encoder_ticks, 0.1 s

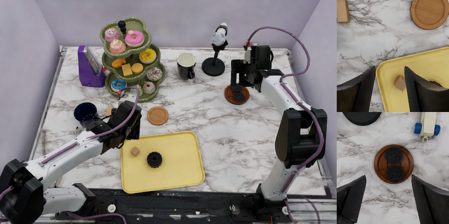R joints 3 103 80 -21 1 0, 477 -276 131, 71 4 -71, 5 -100 0, 75. L joints -38 70 44 -26 -22 -25, 268 165 105, 68 -4 -73, -8 -100 -2, 48. Camera -165 16 955, 51 0 -86, 1 -100 0
2087,3224,2953,1812,2058,2044,75,1618,2844,2549,1758,1792,1768,48

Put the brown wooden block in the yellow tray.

2087,3224,2953,1812,2058,2044,75,1626,2918,2613,1754,1657,1627,55
